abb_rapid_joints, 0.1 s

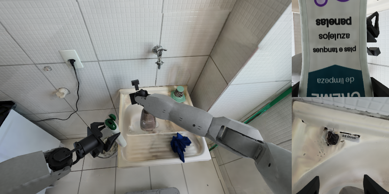R joints -43 -18 68 79 -83 -32 -50, 674 63 96, 61 13 -78, 22 -98 1, 50. L joints 47 83 -93 -128 -124 10 7, 407 177 231, 63 -69 -37, 74 67 1, 72. Torso joints -124. Base. Head -5 55. Camera 166 55 784, 59 -6 -81, -9 -100 1
T_ROB_R: MoveAbsJ [-42.8,-18.4,68.2,78.6,-82.5,-31.8,-50.0], vmax, fine, tool0;
T_ROB_R: g_MoveTo 50.3;
T_ROB_L: MoveAbsJ [46.7,82.8,-92.9,-128.1,-124.1,9.9,7.4], vmax, fine, tool0;
T_ROB_L: g_MoveTo 72.1;
Set_torso [-123.5];
Set_base [0.0,0.0,0.0];
Set_head [-4.9,54.6];

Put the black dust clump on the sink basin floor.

T_ROB_R: MoveAbsJ [-43.0,-16.7,68.4,76.5,-80.9,-31.5,-48.2], vmax, fine, tool0;
T_ROB_R: g_MoveTo 49.9;
T_ROB_L: g_MoveTo 31.9;
